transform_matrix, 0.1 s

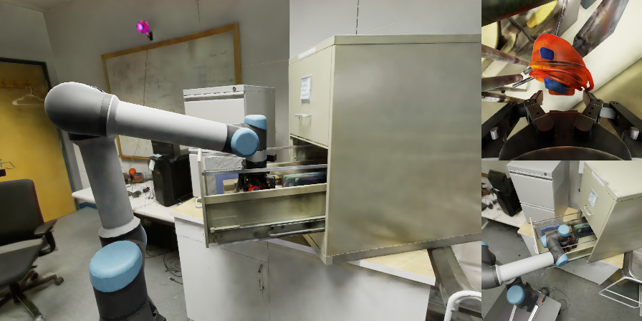R 458 -153 250, 9 8 -99, 3 -100 -8, 76. Camera -253 -555 592, 81 53 -24, 54 -84 -5
matrix: 0.995 0.034 0.089 0.458 0.027 -0.997 0.079 -0.153 0.091 -0.076 -0.993 0.250; gripper: 0.076

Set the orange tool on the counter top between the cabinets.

matrix: 0.994 0.031 0.107 0.458 0.023 -0.997 0.077 -0.152 0.109 -0.075 -0.991 0.246
